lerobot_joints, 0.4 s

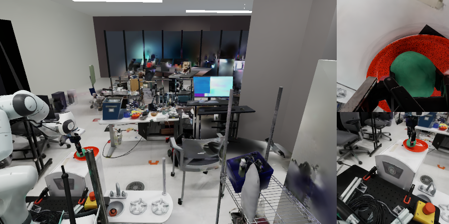R joints 26 26 -22 -117 2 143 60, 612 26 37, 6 -14 -99, 82 57 -3, 55. Camera -531 -693 799, 94 4 -34, 5 -100 0
{"j1.pos": 26.3, "j2.pos": 26.2, "j3.pos": -22.3, "j4.pos": -116.6, "j5.pos": 1.7, "j6.pos": 143.4, "j7.pos": 60.2, "grip.pos": 62}

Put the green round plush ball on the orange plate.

{"j1.pos": 25.1, "j2.pos": 27.4, "j3.pos": -21.0, "j4.pos": -115.5, "j5.pos": 3.5, "j6.pos": 144.6, "j7.pos": 58.0, "grip.pos": 16}
